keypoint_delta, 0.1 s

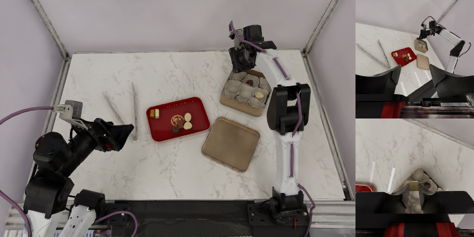R 227 862 736, -19 81 56, 94 -2 34, 27. L -185 643 354, 51 13 85, 77 -50 -39, 87. Camera 955, -2 86 50, 100 3 0

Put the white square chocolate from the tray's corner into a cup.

R511493510510493515482493505
